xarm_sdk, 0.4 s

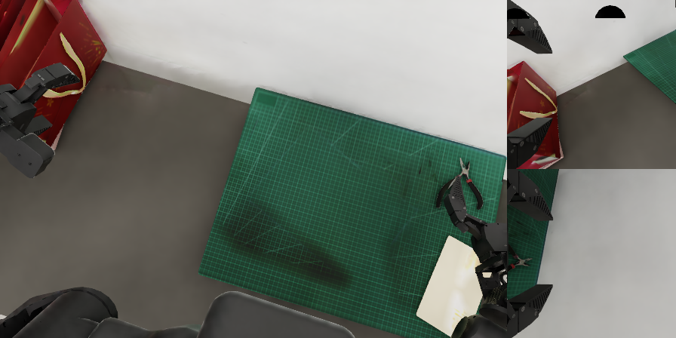R 476 -341 127, 92 27 -30, 27 -96 -3, 108. L 350 453 235, 59 -12 -80, -69 44 -58, 108. Camera 154 35 1016, 21 7 -98, 30 -95 0
right.set_servo_cartesian([475.9, -341.2, 127.0, -174.7, -72.7, 10.9])
right.set_gripper_position(850)
left.set_servo_cartesian([350.1, 453.2, 235.2, -144.1, 10.4, -115.2])
left.set_gripper_position(850)

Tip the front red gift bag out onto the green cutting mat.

left.set_servo_cartesian([349.1, 482.6, 241.6, -151.5, 19.4, -131.4])
